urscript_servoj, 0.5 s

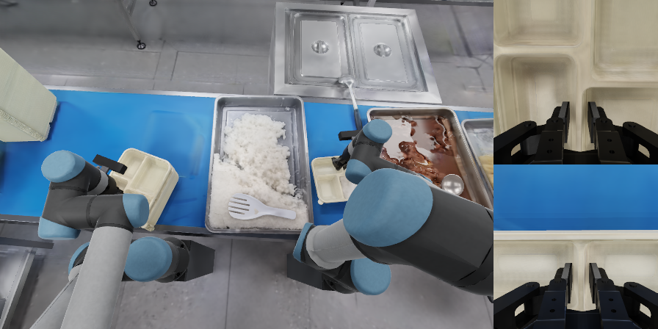R joints -204 -87 139 -142 -90 -33, 384 -332 35, 0 1 -100, 15 -99 -1, 16. L joints -174 -131 146 -105 -90 23, 185 464 142, 0 0 -100, -30 -95 0, 17. Camera 6 37 944, 37 1 -93, 6 -100 1
servoj([-3.5588, -1.5158, 2.4325, -2.4802, -1.5689, -0.5673]) # right
rq_move(206) # right
servoj([-3.0422, -2.2894, 2.5464, -1.8252, -1.5698, 0.4085]) # left
rq_move(203) # left

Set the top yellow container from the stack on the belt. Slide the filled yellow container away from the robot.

servoj([-3.5607, -1.5292, 2.4240, -2.4626, -1.5680, -0.5672]) # right
rq_move(255) # right
servoj([-3.0380, -2.3064, 2.5032, -1.7718, -1.5698, 0.4123]) # left
rq_move(255) # left
